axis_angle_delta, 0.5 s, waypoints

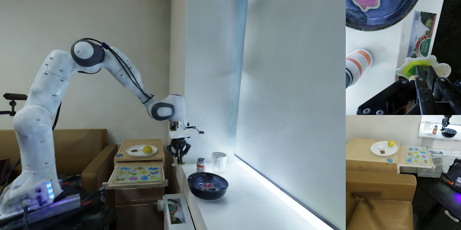R 501 -356 151, 0 -6 -100, -77 63 -4, 11. Camera -204 -851 506, 79 60 -13, 61 -79 0

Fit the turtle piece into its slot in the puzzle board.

position: -0.4 22.6 -3.1; rotation: 0.11 -0.03 -0.99 27.4; gripper: 0.0
